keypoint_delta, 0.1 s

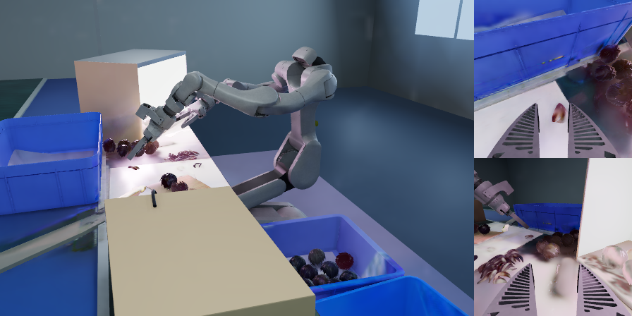R -291 562 2026, -64 35 -69, -73 1 68, 84. L -416 581 1643, -64 76 12, 17 -1 98, 57. Camera 657, 0 34 94, 100 0 0

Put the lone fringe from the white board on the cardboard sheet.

R500500500504500497497501503 L495499507499502491503500500
